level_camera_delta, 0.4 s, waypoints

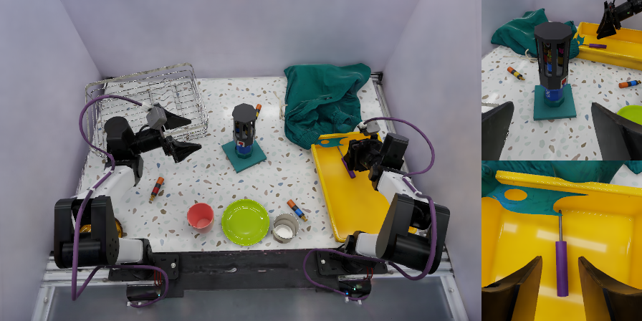R 364 884 516, -20 57 80, 97 -1 24, 41. L -142 731 499, 92 1 39, 39 -2 -92, 86. Camera 961, 0 87 49, 100 0 0

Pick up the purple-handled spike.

R501519494498498502499 L500500500500500500500
